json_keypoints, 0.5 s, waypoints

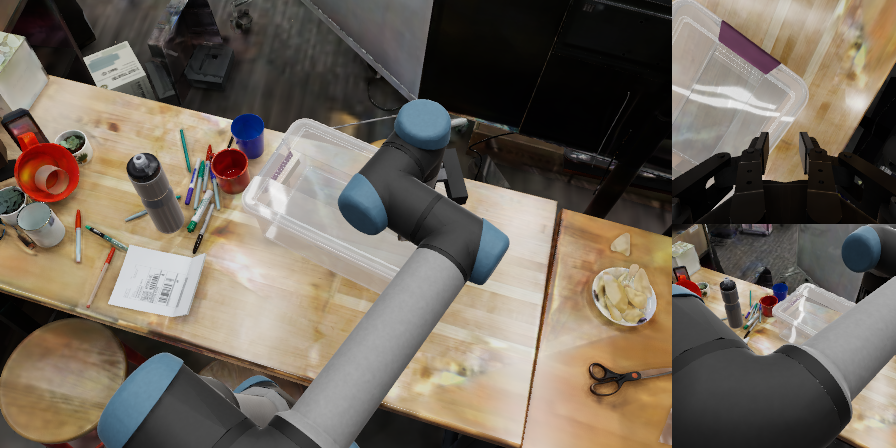R 412 -20 327, 0 0 -100, -92 -38 0, 29. Camera -116 -39 1270, 46 12 -88, 26 -97 0
{"arm": {"points": [412.0, -20.6, 447.0, 434.2, -11.0, 327.0, 389.3, -29.5, 327.0]}}

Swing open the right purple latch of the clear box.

{"arm": {"points": [509.3, -40.9, 387.5, 518.9, -42.9, 267.4, 498.7, -39.5, 267.5]}}
